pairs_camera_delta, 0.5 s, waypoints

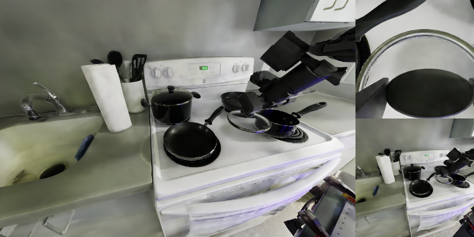R 268 -33 412, -17 39 91, 94 -21 26, 59. Camera 340, -2 -85 -53

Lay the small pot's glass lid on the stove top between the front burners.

position x=+1 y=+30 z=+19 rotation rx=-0.1 ry=-0.2 rz=+0.1 grip=-40
